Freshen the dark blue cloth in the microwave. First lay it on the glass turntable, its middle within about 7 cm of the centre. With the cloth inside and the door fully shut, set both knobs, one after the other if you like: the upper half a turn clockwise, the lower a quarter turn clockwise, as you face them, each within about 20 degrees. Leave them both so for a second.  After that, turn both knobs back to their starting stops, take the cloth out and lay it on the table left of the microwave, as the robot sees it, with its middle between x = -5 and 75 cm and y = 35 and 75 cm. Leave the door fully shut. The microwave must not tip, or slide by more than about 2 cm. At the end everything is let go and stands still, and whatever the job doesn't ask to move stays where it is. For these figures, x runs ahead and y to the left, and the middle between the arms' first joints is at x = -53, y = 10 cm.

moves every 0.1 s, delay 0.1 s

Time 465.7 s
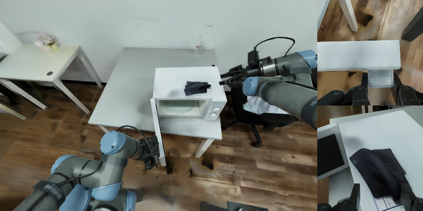C556 R571635376421555527535505593050 L484674290537593505515500401028

R493508510502494502500
R494508509501495501500
R495507508501495501500
R495506507501495501500
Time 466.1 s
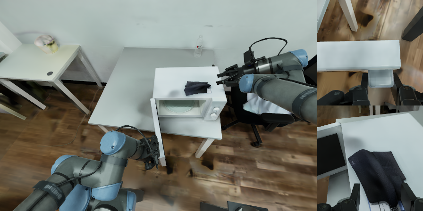C556 R569638380418553522528504596050 L484674290537593505515500401028

R495505507501496501500
R495505506501497501500
R496505506501497501500
R496505505501497501500
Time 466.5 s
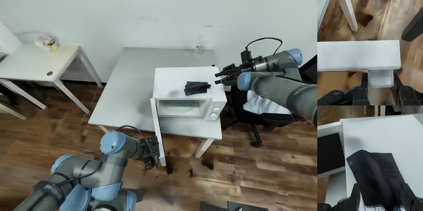C556 R567640382417552519523502597050 L484674290537593505515500401028

R497504505500497500500
R497504504500497500500
R497503504
R497504503501498501500
